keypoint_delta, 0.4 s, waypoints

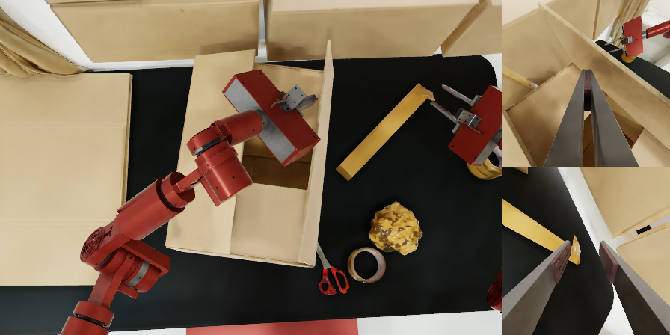R 458 1106 397, -46 53 71, 39 -60 70, 39. L 109 864 302, 58 69 43, 62 -3 -78, 0. Camera 1221, 0 98 20, 100 0 0

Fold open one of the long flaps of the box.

R502474496500503497503497504 L521494493505489509504489509
